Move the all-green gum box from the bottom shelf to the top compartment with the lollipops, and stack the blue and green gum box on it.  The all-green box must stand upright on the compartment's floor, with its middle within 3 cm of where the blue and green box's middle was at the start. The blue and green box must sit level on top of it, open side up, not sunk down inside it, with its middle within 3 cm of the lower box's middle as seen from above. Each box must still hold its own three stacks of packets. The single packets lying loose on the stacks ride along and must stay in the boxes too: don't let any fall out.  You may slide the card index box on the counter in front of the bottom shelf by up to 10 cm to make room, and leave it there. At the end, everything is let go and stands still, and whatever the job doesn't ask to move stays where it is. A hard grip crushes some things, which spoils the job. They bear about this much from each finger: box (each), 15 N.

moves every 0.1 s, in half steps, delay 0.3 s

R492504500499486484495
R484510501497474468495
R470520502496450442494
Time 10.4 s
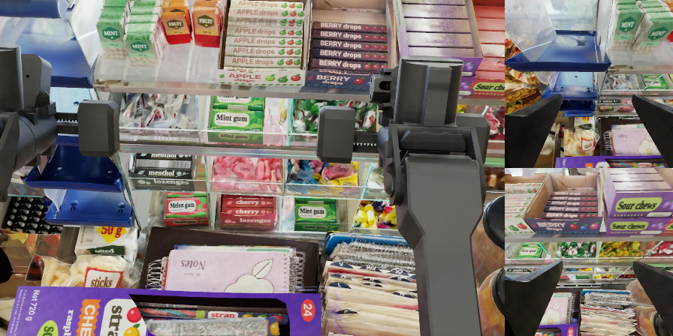C557 R542657370506565576600499493087 L438655374505565576600498495087

R459526500494436424494
R449532502494426411495
R447534503493424409494
R444540506493422407494
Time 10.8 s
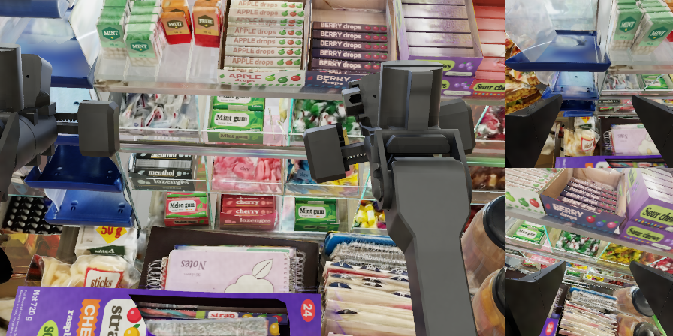C557 R536660370505565576590465524072 L438655374505565576600498495086

R444540508493422407494
R443540512495420409494
R446540513495422409494
R447540519495420407494
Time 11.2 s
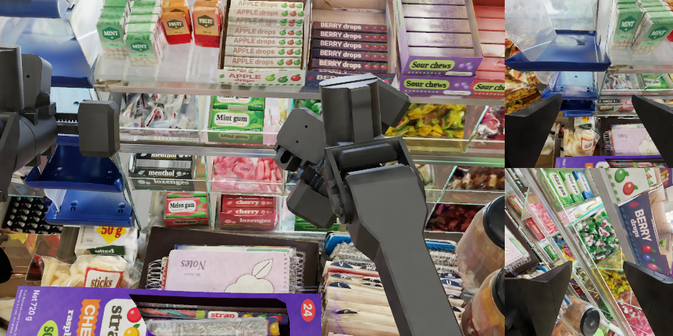C557 R527667370505565576539429559065 L438655374505565576600498495086

R448538523497420407494
R451536531497422409494
R454534534497422409494
R460528541499426415494
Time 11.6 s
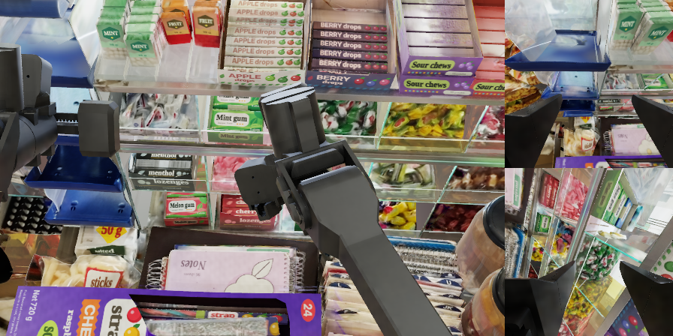C557 R516675374503565576457432559051 L438655374505565576600498495086

R466526544500432420494
R475518538500452443494
R484512530499472465494
R493504516499490486494
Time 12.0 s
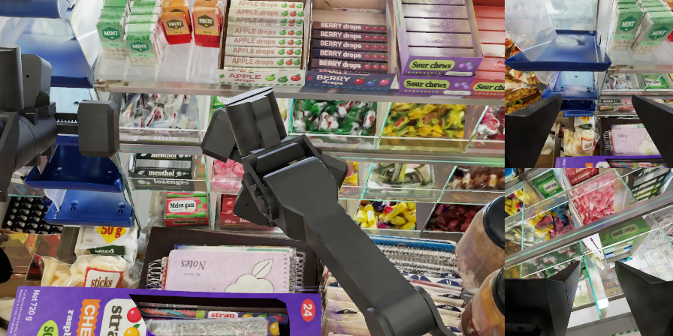C557 R507682383501565576402484515040 L438655374505565576600498495086

R499500504501496496494
R502500500500500500494
R502500500500500500494
R500498502500500500494
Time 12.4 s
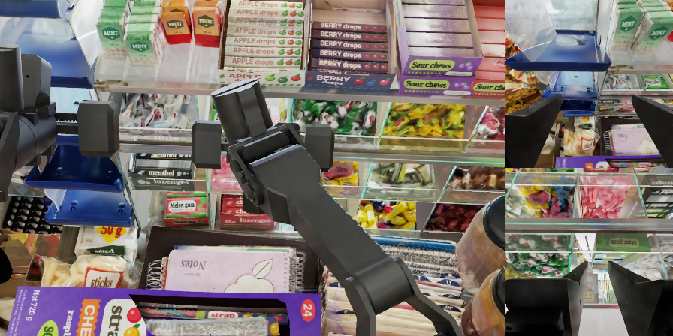C557 R504683386501565576400499502026 L438655374505565576600498495086

R500500500500500500495
R500500500500500500494
hold
hold
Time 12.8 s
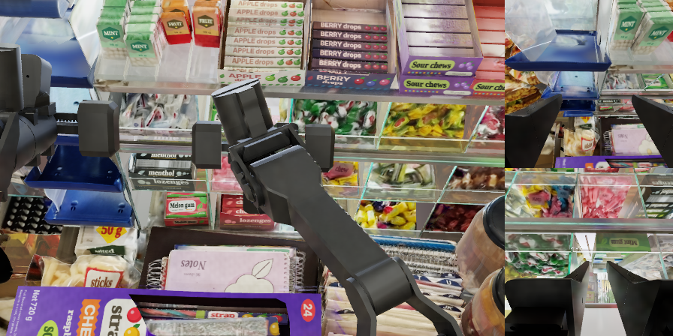C557 R504683386501564576400499502016 L438655374505565576600498495086

hold
hold
hold
hold
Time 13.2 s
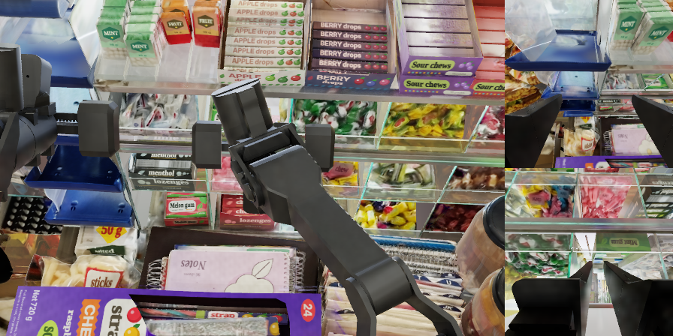C557 R504683386501564576400499502014 L438655374505565576600498495086

hold
R499504515
R498508531502500500500
R498512541
R501518543
R501522536498500498500
R500524529
R502522520
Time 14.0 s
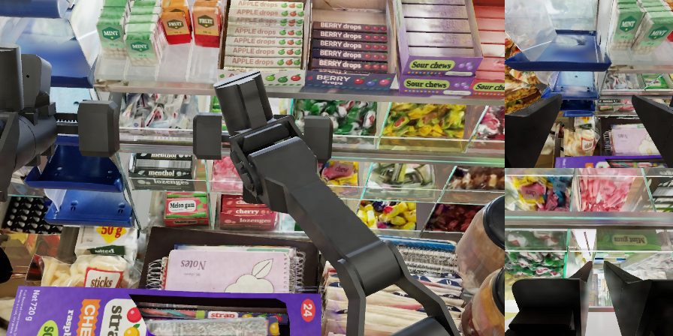C557 R504686393501564577400499502014 L438655374505565576600498495086

R501518514
R499512506
R498508502
R500504500498500500495
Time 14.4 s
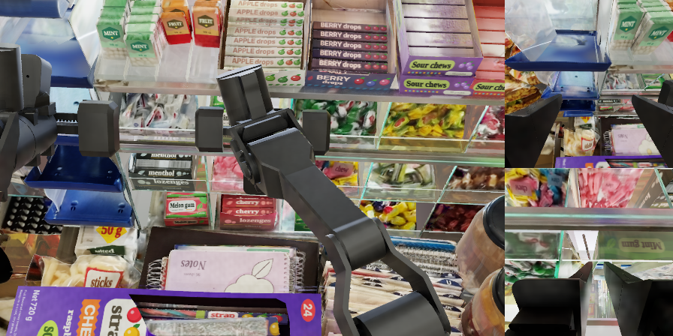C557 R504690398501564577400500502014 L438655374505565576600498495086

R500502500498500498495
R500504500498500498495
R500502502500500500495
R502500500500500500495
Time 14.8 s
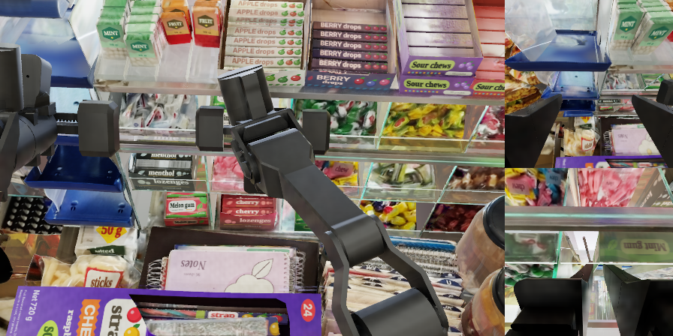C557 R505690398502565576400500502005 L438655374505565576600498495086

hold
hold
hold
hold
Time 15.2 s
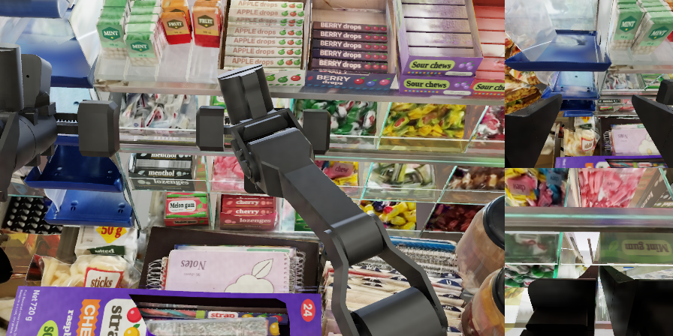C557 R505690398502564576400500502001 L438655374505565576600498495086

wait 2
R500488502506500501500
R504478507513502501500
R501470504519500502500
R502464502521500502500
R501464496522500499500
R500462490522502499500
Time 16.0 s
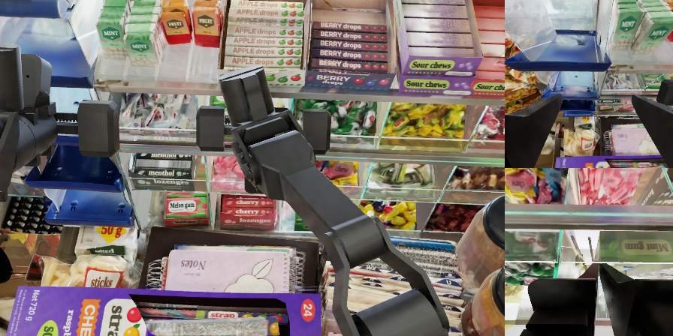C557 R505688399501560580400499502001 L438655374505565576600498495086

R499462486516500501500
R497462484511500502500
R498474490
R499488496
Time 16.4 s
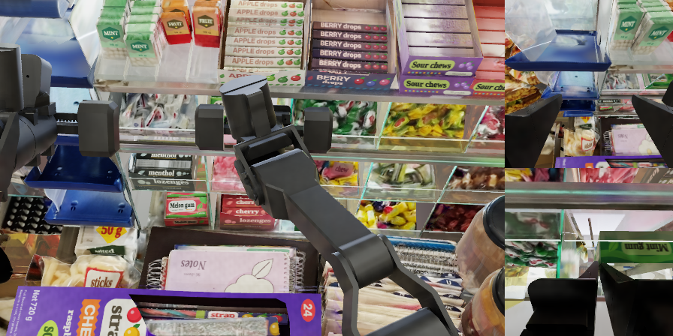C557 R504682397501549587400500502001 L438655374505565576600498495086

R502496502
R502494502
R500494500
R500494500
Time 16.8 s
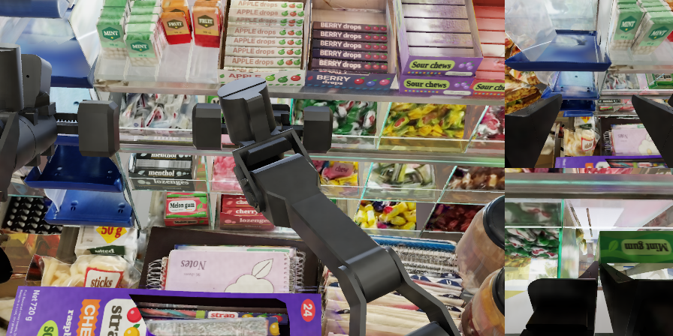C557 R504679396501547588400500502001 L438655374505565576600498495086

R500496500
hold
hold
hold
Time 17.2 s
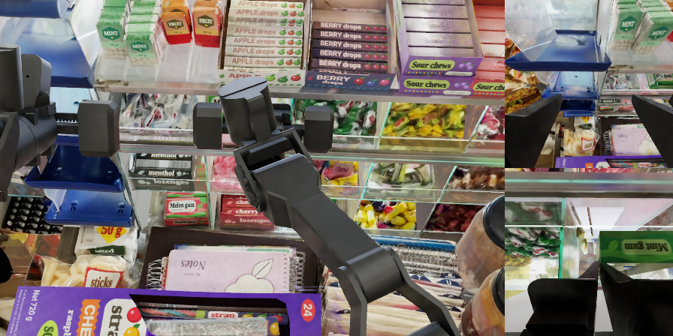C557 R504679396501547588400499502001 L438655374505565576600498495086

hold
R502498479494498501500
R501494457490498502500
R502494432486496501500
R502494422486496501500
R507488405485494499500
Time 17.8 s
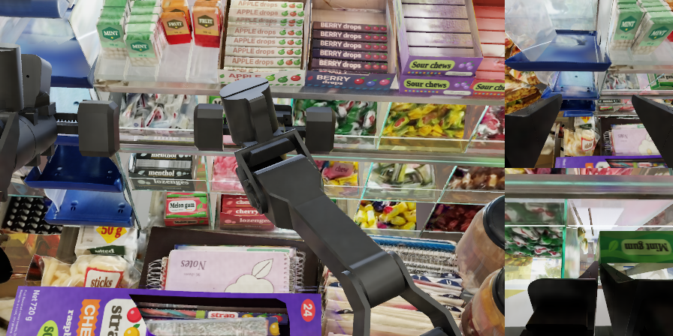C557 R505678392500550587400499501001 L438655374505565576600498495086

R510486392484492499500
R517478384485490497500
R517470386487490499500
R520460402491492498500
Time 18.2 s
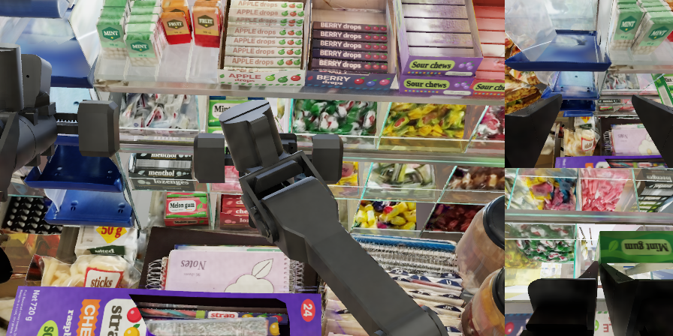C557 R506675373497558581400499497001 L438655374505565576600498495086

R521456414493492497500
R521438434498494498500
R522426448502496500500
R523420473504498501500
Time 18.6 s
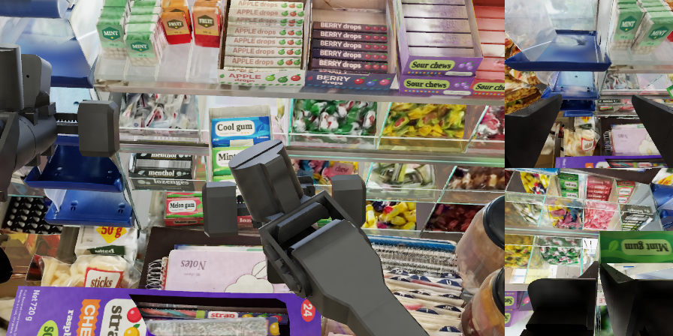C557 R509669355493564577400500491001 L438655374505565576600498495086

R523418493506500501500
R519426523508502500500
R514436540508504500500
R509454563504506501500
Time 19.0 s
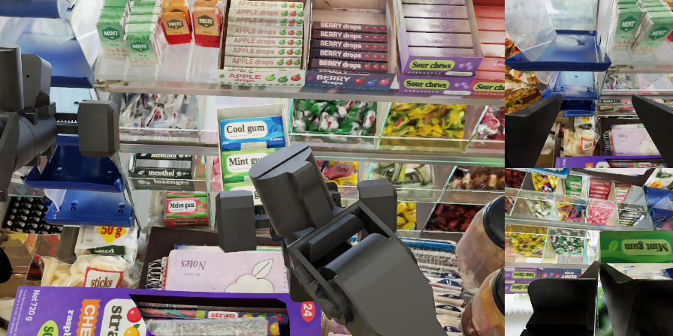C557 R514654346491562578401499489001 L438655374505565576600498495086

R506462576502508502500
R503476604500510500500
R499482625498512500500
R498496627496512501500
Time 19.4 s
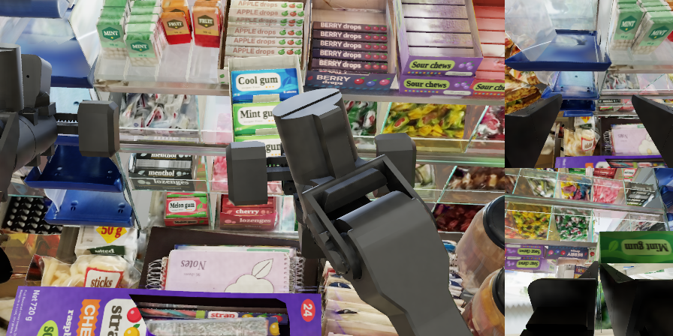C557 R516642356494559581400499492001 L438655374505565576600498495086

R496502619495510503500
R496508597495508503500
R496512580496506501500
R499518545
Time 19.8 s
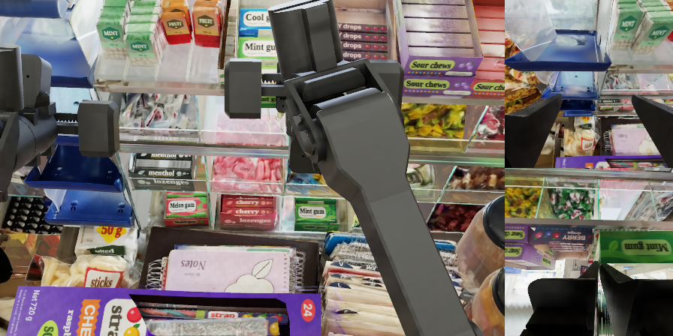C557 R516640382500561579400499501001 L438655374505565576600498495086

R498520519496502501500
R501518506
R498512502
R498508500
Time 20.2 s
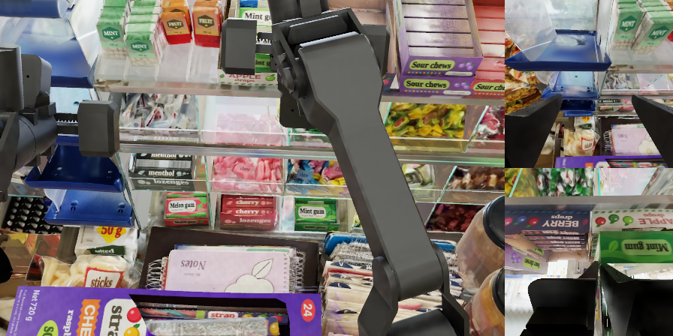C557 R516643393502563578400498504001 L438655374505565576600498495086

hold
R500502500498500500511
R500504500498500498511
R500502502500500500508
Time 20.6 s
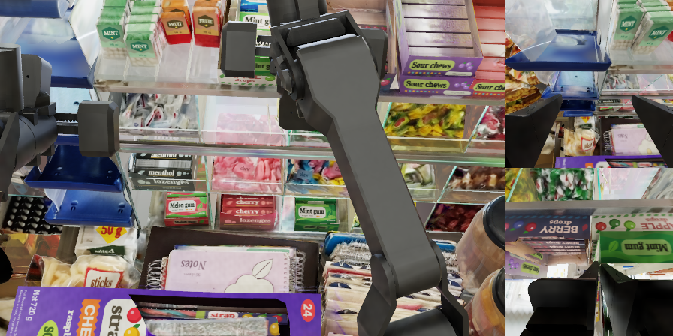C557 R516645393502564577400498504001 L438655374505565576600498495086

hold
hold
hold
hold
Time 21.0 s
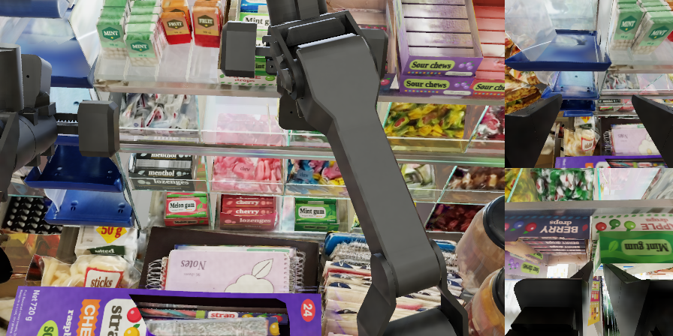C557 R515646393502564577400498504012 L438655374505565576600498495086

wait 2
R500488488
R499472476
R506474452496498499500
R513486436491496498500
R529504433489496496500
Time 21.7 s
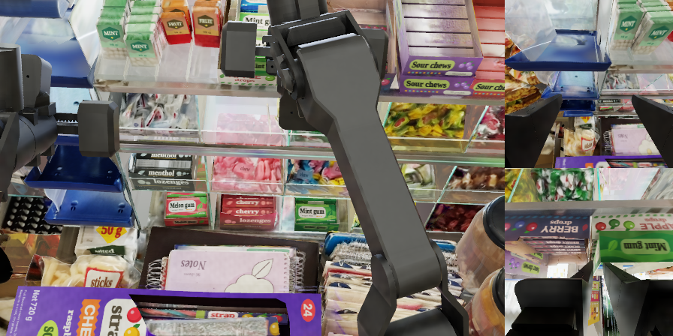C557 R515644392502564577400498504012 L438655374505565576600498495086

R542518436487498499500
R562554444486502501500
R576582452486504501500
R574624464484508499495
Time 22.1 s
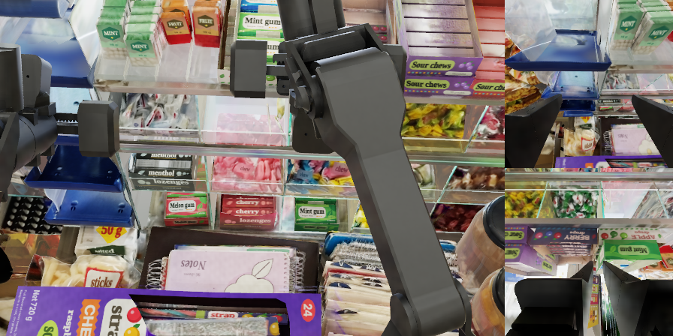C557 R520642380501568573400499503012 L438655374505565576600498495086

R566644474482510500495
R558662482482512502495
R552668487482512502500
R550668496482510502500
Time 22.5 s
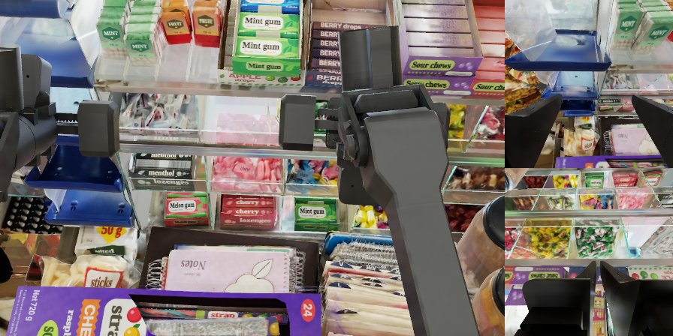C557 R535664370505576564400500508003 L438655374505565576600498495086

R550666504480508502500
R545658511482506504500
R542648514486506503507
R532628516494506501500
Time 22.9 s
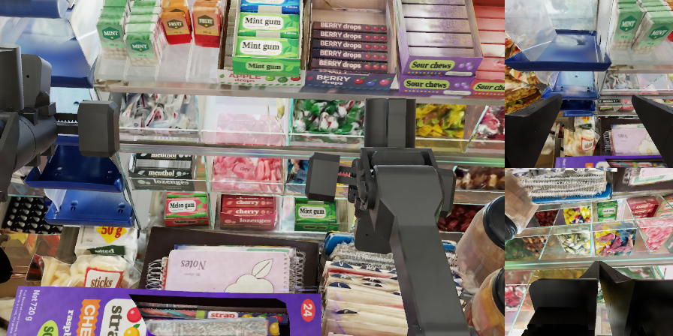C557 R544693369508583555401499515000 L438655374505565576600498495086

R524614515
R515582513
R512556510500502500500
R505526505
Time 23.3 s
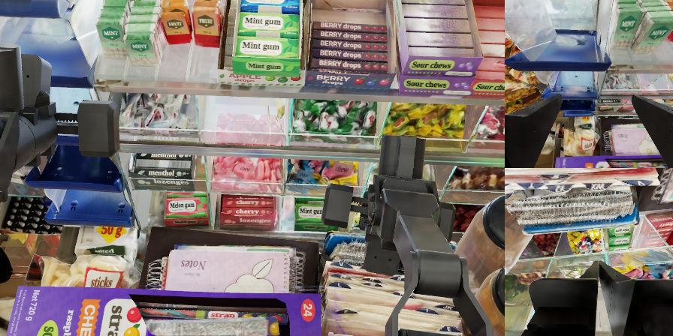C557 R552724373509587549402499519000 L438655374505565576600498495086

R502510500
hold
hold
hold
